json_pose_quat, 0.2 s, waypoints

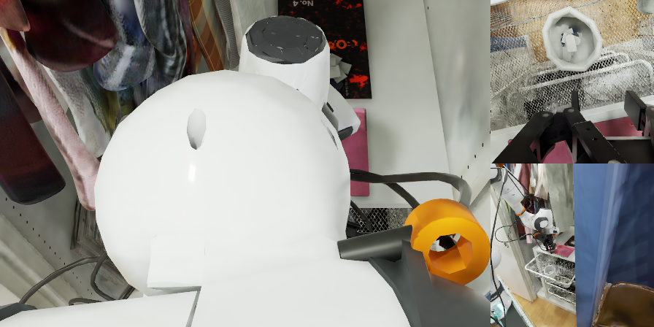R 461 139 63, -7 -1 -100, -7 100 0, 50. Camera 149 61 869, 41 15 -90, 31 -95 -2
{"arm": {"position": [0.461, 0.139, 0.063], "rotation": [0.036, 0.033, -0.999, 0.004], "gripper": 0.050}}

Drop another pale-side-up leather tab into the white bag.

{"arm": {"position": [0.533, 0.180, 0.052], "rotation": [0.014, -0.015, -1.000, 0.006]}}
